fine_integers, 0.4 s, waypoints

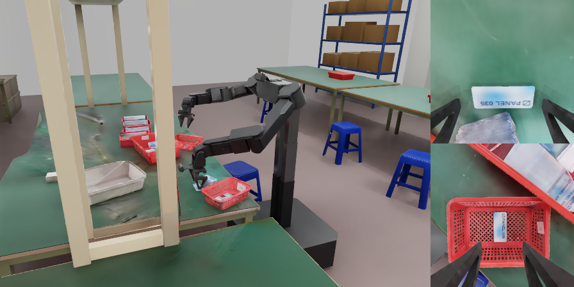R 456 -396 155, 26 27 -93, 74 -67 2, 49. L 553 217 28, 7 0 -100, -3 -100 0, 99. Camera 982 1690 807, -32 -88 -34, -94 34 0
45569,-39601,15477,-26989,-11997,-5364,4926,55286,21691,2761,31375,-502,1106,9896

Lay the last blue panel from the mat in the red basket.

45569,-39589,15463,-26977,-12012,-5358,4998,55022,21475,711,31462,-316,1040,9996
